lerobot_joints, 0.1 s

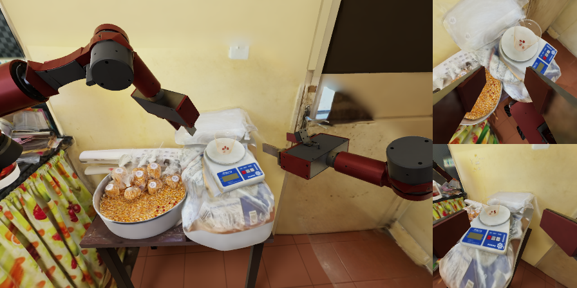R joints 31 67 -35 -121 6 49 121, 574 -178 380, 80 55 -23, 56 -83 0, 91. L joints -18 81 -11 -83 -84 81 -42, 615 91 408, 45 -31 -84, -57 -82 -1, 50. Torso joints 541. Base. Camera 88 -1 697, 84 0 -55, 0 -100 -1
{"right_j1.pos": 31.4, "right_j2.pos": 66.9, "right_j3.pos": -35.4, "right_j4.pos": -121.3, "right_j5.pos": 5.8, "right_j6.pos": 49.5, "right_j7.pos": 120.9, "right_grip.pos": 99, "left_j1.pos": -18.0, "left_j2.pos": 81.4, "left_j3.pos": -10.9, "left_j4.pos": -83.4, "left_j5.pos": -84.0, "left_j6.pos": 80.7, "left_j7.pos": -42.5, "left_grip.pos": 55, "t1.pos": 541.1, "forward.pos": 0.0, "left.pos": 0.0, "turn_left.pos": 0.0}

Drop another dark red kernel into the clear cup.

{"done": true}
